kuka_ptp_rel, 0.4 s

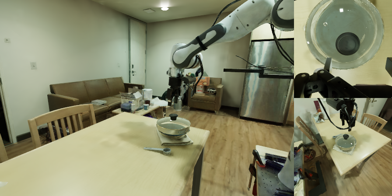R joints 10 10 -18 -116 7 127 -12, 588 -73 210, 4 4 -100, -1 100 4, 88. Camera 232 762 461, 53 -82 -23, -84 -55 1

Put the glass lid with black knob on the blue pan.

PTP_REL {A1 -0.09, A2 0.20, A3 0.13, A4 -0.01, A5 0.04, A6 0.04, A7 -0.11}
GRIP(87.4)
